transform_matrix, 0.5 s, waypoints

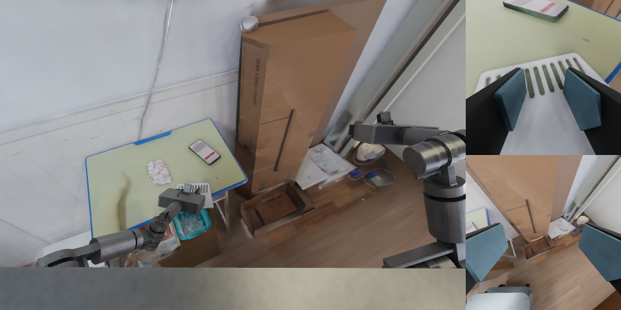R 542 -399 374, 76 0 -65, -1 -100 -2, 82. L 530 174 21, 75 -17 -64, -22 -97 0, 40. Base. Camera 73 0 851, 62 0 -79, 0 -100 0
right matrix: 0.650 -0.015 0.760 0.542 -0.022 -1.000 -0.001 -0.399 0.759 -0.016 -0.650 0.374; gripper: 0.082
left matrix: 0.624 -0.223 0.749 0.530 -0.145 -0.975 -0.169 0.174 0.768 -0.003 -0.641 0.021; gripper: 0.040
base: 0.000 0.000 0.000

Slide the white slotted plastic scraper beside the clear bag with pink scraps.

right matrix: 0.651 -0.016 0.759 0.542 -0.023 -1.000 -0.001 -0.399 0.758 -0.017 -0.652 0.374
left matrix: 0.624 -0.222 0.749 0.531 -0.145 -0.975 -0.169 0.174 0.768 -0.003 -0.641 0.022; gripper: 0.041
base: -0.017 0.019 0.000
